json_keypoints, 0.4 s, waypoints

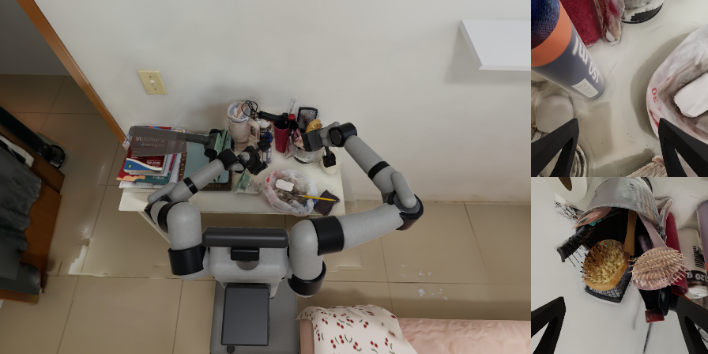R 509 -227 281, 57 7 -82, -31 94 -13, 90. L 487 -11 123, 41 -50 -77, -80 -59 -5, 64. Camera -176 -39 1235, 47 1 -88, 4 -100 1
{"right": {"points": [440.7, -235.2, 379.6, 526.0, -278.4, 288.6, 492.1, -175.2, 273.9]}, "left": {"points": [437.7, 48.7, 214.5, 453.0, -35.7, 120.7, 520.6, 14.1, 124.5]}}

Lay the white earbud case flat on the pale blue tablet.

{"right": {"points": [440.6, -235.0, 379.4, 525.9, -278.1, 288.5, 492.0, -175.1, 273.7]}, "left": {"points": [471.4, 77.8, 179.2, 517.0, -4.9, 93.8, 569.6, 61.5, 99.9]}}
